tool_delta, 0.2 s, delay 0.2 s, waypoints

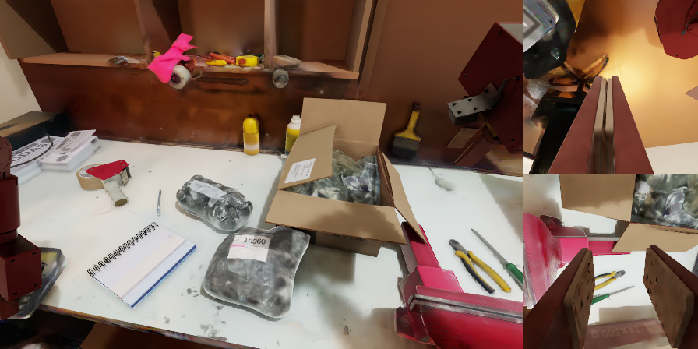R 291 161 322, 2 94 35, 7 -35 93, 27. L -450 444 246, -16 93 -32, 88 -1 -47, 0. Base. Camera 535, 0 54 84, 100 -1 0

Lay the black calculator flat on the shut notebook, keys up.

R500500501501499501499 L500500500499500500500 B493492505
